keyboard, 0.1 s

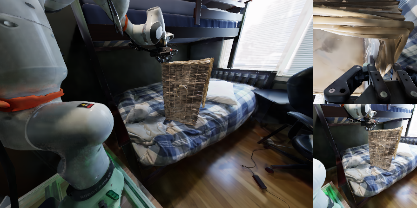R 71 80 824, 20 85 49, -94 2 34, 24. Camera 550, -4 46 89, 100 9 0

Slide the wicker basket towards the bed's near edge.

> a2 f1 x24
